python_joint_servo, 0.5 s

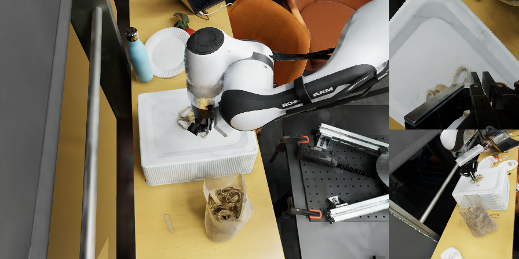R joints 1 22 -5 -101 3 120 29, 636 -35 248, -5 2 -100, 56 83 -1, 11. Camera 656 355 1009, 2 -45 -89, -100 -4 0
arm.servo_j([0.014, 0.375, -0.082, -1.762, 0.048, 2.097, 0.509])
arm.gripper.move(0.011)

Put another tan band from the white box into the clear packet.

arm.servo_j([-0.041, 0.494, -0.134, -1.644, 0.076, 2.122, 0.598])
arm.gripper.move(0.012)
